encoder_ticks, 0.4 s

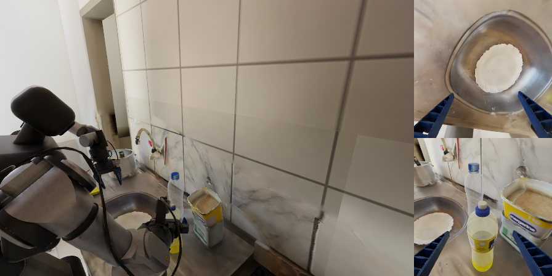R joints -45 -114 95 -107 -45 -54 -64, 340 -338 181, 68 67 -32, 70 -71 0, 100. L joints -91 93 -94 -131 95 47 -5, 299 190 118, 13 -28 -95, 62 -73 30, 101. Camera 16 -883 698, 66 69 -30, 73 -69 0
1534,756,3134,835,1536,1435,1316,100,1018,3107,981,552,3132,2582,1991,101

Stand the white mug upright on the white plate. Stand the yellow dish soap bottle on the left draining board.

1534,756,3134,835,1536,1435,1316,101,1166,3300,966,732,3294,2611,1809,101
